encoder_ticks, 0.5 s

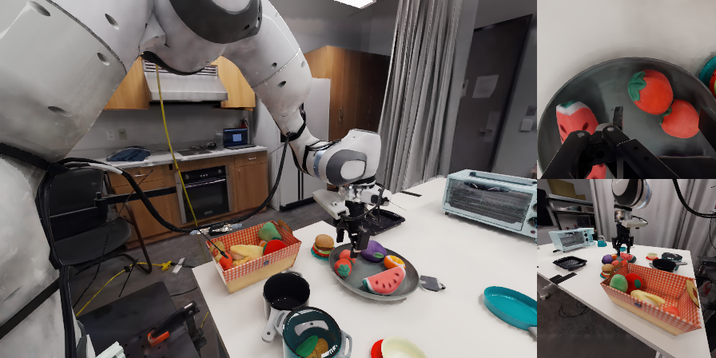R joints 9 38 -12 -104 18 140 11, 644 -16 99, -1 7 -100, 44 90 6, 68. Camera 114 -322 486, 60 75 -28, 78 -63 -3
2146,2481,1915,862,2251,3642,2176,68

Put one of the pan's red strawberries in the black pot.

2020,2562,2036,885,2322,3727,1919,68
